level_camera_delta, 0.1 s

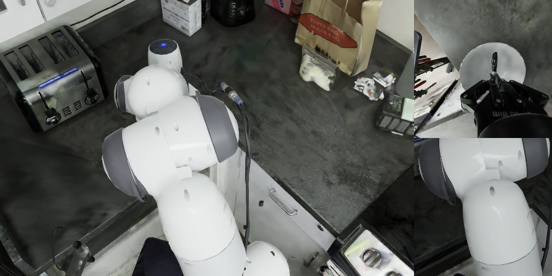R -106 1054 765, -1 100 2, -19 -2 98, 11. Camera 1112, 0 83 56, 100 0 0

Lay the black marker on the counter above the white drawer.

R502443491498500499489
